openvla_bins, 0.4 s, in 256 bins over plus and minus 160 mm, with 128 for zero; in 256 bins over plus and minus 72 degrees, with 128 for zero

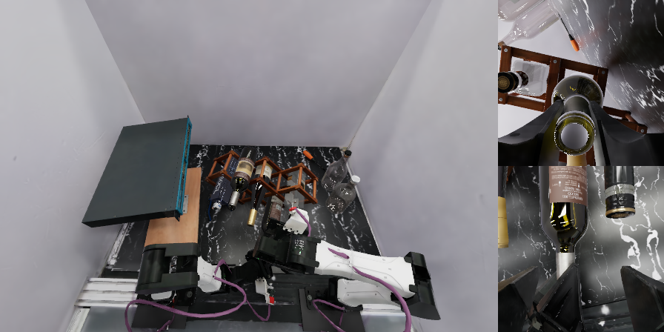R 111 253 708, 9 -19 98, 95 32 -3, 85. L 73 319 778, 74 -17 65, -54 41 73, 27. Camera 875, 3 -63 -78

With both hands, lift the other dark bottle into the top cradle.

115 136 144 128 127 128 248 121 146 112 128 129 128 38
